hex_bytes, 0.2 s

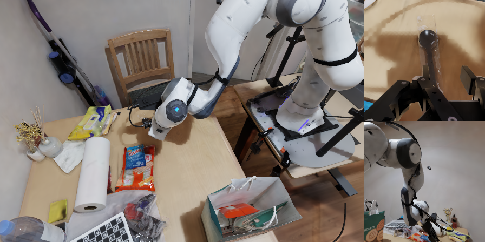R -126 704 573, -32 79 52, 87 4 49, 46. Camera 788, 0 77 64, 100 0 0

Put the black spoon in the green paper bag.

8067E585880381D7CD7B0
